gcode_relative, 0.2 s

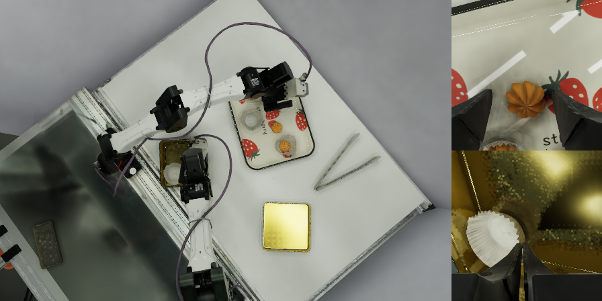R 147 92 36, -7 50 -86, 68 -61 -41, 2. L 586 95 22, 48 -33 -81, -57 -82 0, 61. Camera 268 -4 957, 5 7 -100, 78 -63 0

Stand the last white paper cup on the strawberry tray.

T1 G91 G1 X0.8 Y-0.2 Z15.0 A0.0 B0.0 C0.0 S0.0
T2 G91 G1 X0.0 Y0.0 Z0.0 A0.0 B0.0 C0.0 S62.1
